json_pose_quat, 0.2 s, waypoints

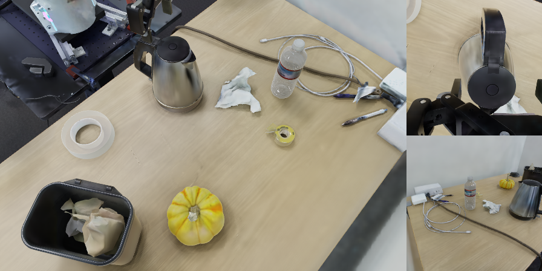R 403 12 240, 0 0 -100, -29 96 0, 88. Camera 825 -312 743, -30 34 -89, 75 66 0
{"arm": {"position": [0.403, 0.012, 0.240], "rotation": [0.002, 0.145, -0.989, -0.001], "gripper": 0.088}}

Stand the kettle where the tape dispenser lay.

{"arm": {"position": [0.389, 0.013, 0.200], "rotation": [0.002, 0.146, -0.989, 0.000]}}
